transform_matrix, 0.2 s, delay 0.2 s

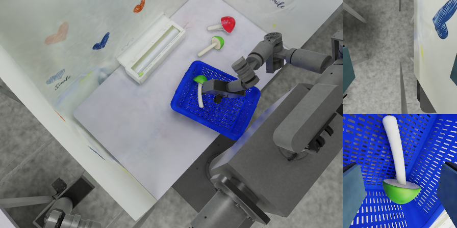R 298 -139 126, 40 12 -91, 69 62 38, 59. L 341 473 430, 30 -1 -95, -1 -100 1, 82. Camera 142 271 1234, 18 -19 -96, -72 -69 0
right matrix: -0.609 0.687 0.398 0.298 0.776 0.619 0.120 -0.139 -0.163 0.382 -0.910 0.126; gripper: 0.059
left matrix: 0.952 -0.011 0.305 0.341 -0.008 -1.000 -0.012 0.473 0.305 0.009 -0.952 0.430; gripper: 0.082

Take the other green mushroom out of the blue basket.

right matrix: -0.636 0.660 0.400 0.292 0.756 0.637 0.150 -0.135 -0.156 0.398 -0.904 0.122; gripper: 0.060
left matrix: 0.952 -0.011 0.305 0.341 -0.008 -1.000 -0.013 0.473 0.305 0.010 -0.952 0.430
